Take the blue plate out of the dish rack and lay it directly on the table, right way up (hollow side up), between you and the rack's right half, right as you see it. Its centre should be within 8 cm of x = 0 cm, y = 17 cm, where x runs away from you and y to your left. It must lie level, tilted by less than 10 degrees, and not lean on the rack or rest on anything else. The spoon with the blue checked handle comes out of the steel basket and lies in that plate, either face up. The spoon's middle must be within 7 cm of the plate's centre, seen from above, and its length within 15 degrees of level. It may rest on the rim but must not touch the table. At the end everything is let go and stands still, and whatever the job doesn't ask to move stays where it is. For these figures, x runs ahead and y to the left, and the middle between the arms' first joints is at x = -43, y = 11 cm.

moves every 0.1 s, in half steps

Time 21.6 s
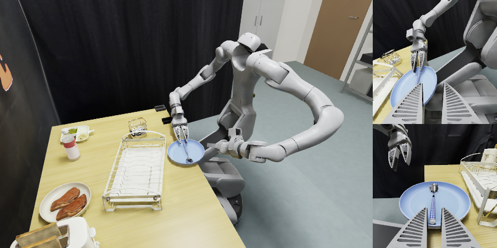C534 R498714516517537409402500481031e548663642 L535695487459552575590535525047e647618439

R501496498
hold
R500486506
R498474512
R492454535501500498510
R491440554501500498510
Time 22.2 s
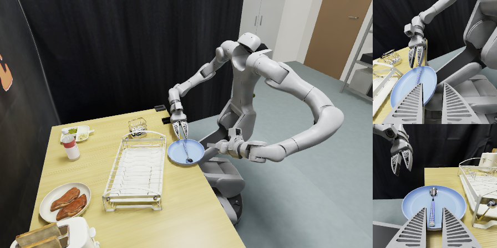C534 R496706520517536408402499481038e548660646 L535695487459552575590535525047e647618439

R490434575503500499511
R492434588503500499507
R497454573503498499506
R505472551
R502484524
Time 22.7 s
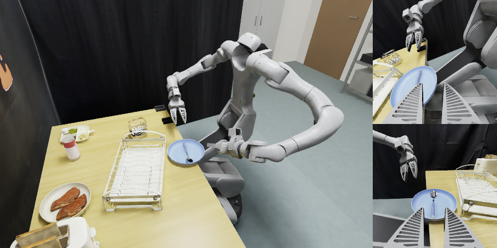C534 R493692536517537409402499481047e549650657 L535695487459552575590535525047e647618439

R504496508
hold
hold
hold
hold
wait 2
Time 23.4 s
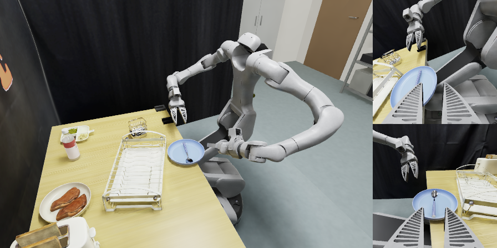C534 R493692537518537409402499481047e549649657 L535695487459552575590535525047e647618439

hold
hold
hold
hold
hold
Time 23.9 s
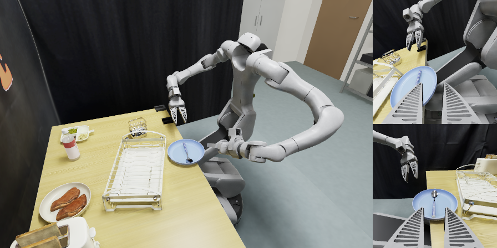C534 R493692537518537409402499481047e549649657 L535695487459552575590535525047e647618439

hold
hold
hold
hold
hold
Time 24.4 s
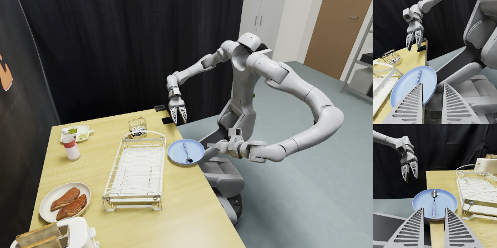C534 R493692537518537409402499481047e549649657 L535695487459552575590535525047e647618439

done
